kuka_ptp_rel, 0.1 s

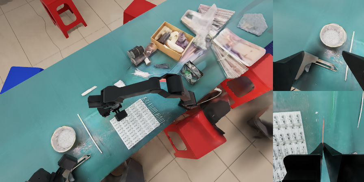R joints 38 122 96 -58 5 -28, 344 -58 56, 13 -1 -99, 91 -41 12, 0. L joints 1 79 60 -35 1 0, 361 314 162, 59 0 -81, 1 -100 1, 86. Camera 150 3 785, 18 -27 -95, -84 -55 -1

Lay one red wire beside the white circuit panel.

R: PTP_REL {A1 0.91, A2 3.65, A3 4.56, A4 -0.87, A5 0.16, A6 0.07}
L: GRIP(85.8)
